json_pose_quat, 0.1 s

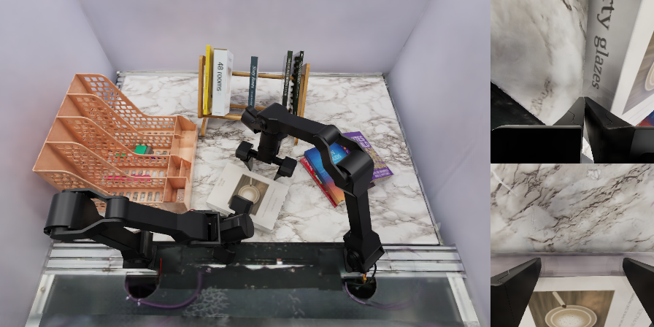R 266 -40 42, -19 7 -98, -39 -92 1, 80. L 91 19 29, 39 -44 -81, 77 -32 55, 0. Camera -169 17 853, 50 0 -87, 1 -100 1
{"right": {"position": [0.266, -0.040, 0.042], "rotation": [0.015, -0.974, 0.201, 0.100], "gripper": 0.080}, "left": {"position": [0.091, 0.019, 0.029], "rotation": [0.304, 0.811, 0.497, 0.055], "gripper": 0.000}}

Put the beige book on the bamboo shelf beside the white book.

{"right": {"position": [0.266, -0.039, 0.042], "rotation": [0.014, -0.974, 0.201, 0.099]}, "left": {"position": [0.099, 0.015, 0.029], "rotation": [0.303, 0.810, 0.499, 0.053]}}
